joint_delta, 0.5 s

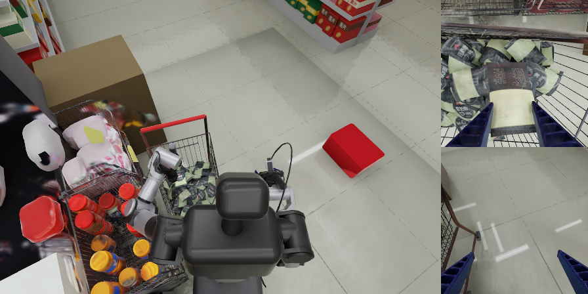R joints 2 -9 0 -120 -13 57 -94, 434 -231 211, 79 10 -60, 13 -99 1, 103. L joints -31 41 -11 -102 39 109 -54, 387 307 232, 8 15 -99, 88 46 14, 49. Camera -167 39 1485, 51 -1 -86, -1 -100 0

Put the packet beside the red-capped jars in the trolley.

L336426323821465399505486
